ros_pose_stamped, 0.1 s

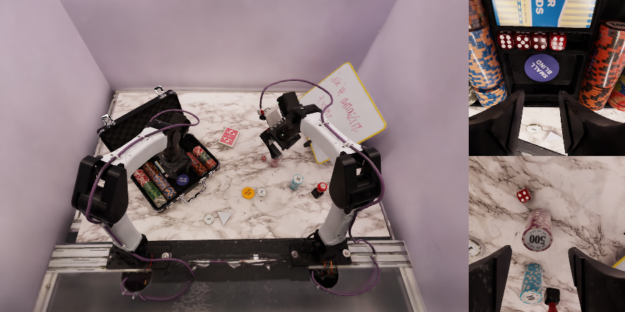R 360 -188 102, 25 22 -94, 66 -75 0, 65. L 285 186 71, 13 11 -99, 66 -75 0, 39. Camera -135 12 889, 51 -3 -86, -2 -100 2
right_pose: {position: {x: 0.3596, y: -0.1877, z: 0.1019}, orientation: {x: -0.921, y: -0.349, z: -0.159, w: 0.061}}
right_gripper: {position: 0.0651}
left_pose: {position: {x: 0.2845, y: 0.1865, z: 0.0705}, orientation: {x: -0.933, y: -0.351, z: -0.079, w: 0.032}}
left_gripper: {position: 0.0388}

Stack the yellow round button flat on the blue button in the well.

right_pose: {position: {x: 0.3597, y: -0.1877, z: 0.1019}, orientation: {x: -0.921, y: -0.349, z: -0.159, w: 0.061}}
right_gripper: {position: 0.0660}
left_pose: {position: {x: 0.2787, y: 0.1548, z: 0.1032}, orientation: {x: -0.927, y: -0.365, z: -0.082, w: 0.029}}
left_gripper: {position: 0.0438}
